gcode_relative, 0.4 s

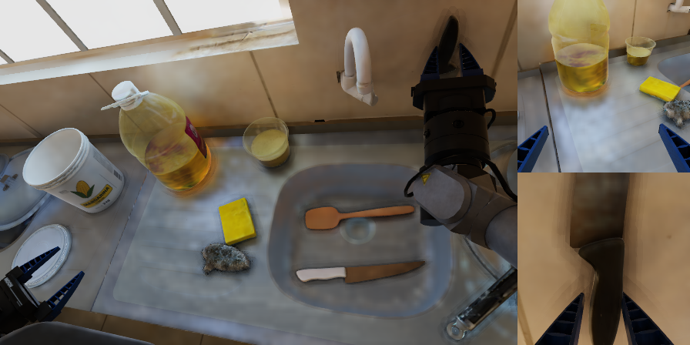R 695 -315 365, 100 -2 10, 3 100 -4, 34. L 245 406 306, 89 -39 -25, -40 -92 1, 101. Camera 155 -212 829, 48 36 -80, 19 -93 -30

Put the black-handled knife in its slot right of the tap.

T1 G91 G1 X0.5 Y2.4 Z-9.8 A0.1 B0.3 C0.0 S0.0
